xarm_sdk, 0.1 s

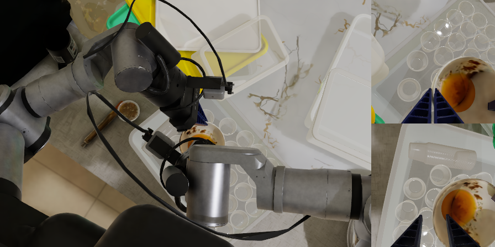R 275 36 130, 19 28 -94, 98 -17 14, 33. L 372 43 122, 3 -60 -80, -91 -34 22, 6. Camera 147 -19 1065, 21 10 -97, 44 -90 0
right.set_servo_cartesian([274.6, 36.1, 129.9, 171.4, -17.6, 83.0])
right.set_gripper_position(268)
left.set_servo_cartesian([372.0, 42.6, 121.9, 164.3, -34.1, -60.9])
left.set_gripper_position(47)

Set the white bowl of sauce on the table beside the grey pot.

right.set_servo_cartesian([275.9, 38.0, 121.9, 171.4, -17.6, 82.9])
right.set_gripper_position(260)
left.set_servo_cartesian([372.1, 42.6, 121.9, 164.3, -34.0, -61.0])
left.set_gripper_position(0)
